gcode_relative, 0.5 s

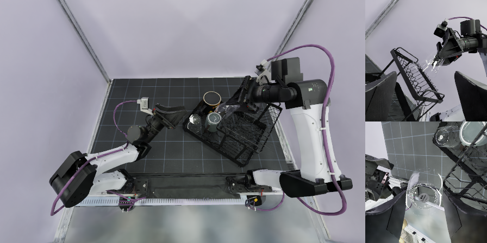R 244 -174 364, 50 53 -69, -7 -77 -64, 51. L 242 23 341, 56 -69 46, -71 -11 69, 84. Camera -111 15 856, 50 1 -87, -1 -100 -2

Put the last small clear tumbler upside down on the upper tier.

T1 G91 G1 X-13.2 Y-46.4 Z-17.8 A-18.0 B-2.8 C2.6 S10.4
T2 G91 G1 X-6.2 Y13.0 Z-5.0 A-0.1 B-0.1 C0.1 S89.1
